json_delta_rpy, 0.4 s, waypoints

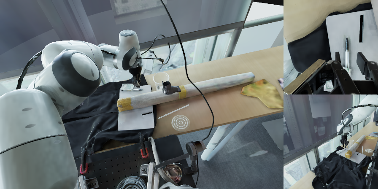R 707 -151 79, -1 0 -100, -96 28 1, 35. Camera 44 -160 829, 61 0 -79, -16 -98 -12

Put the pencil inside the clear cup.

{"arm": {"position": {"x": -7.4, "y": -0.3, "z": -41.8}, "rotation": {"roll": 0.3, "pitch": 0.0, "yaw": 4.3}}}
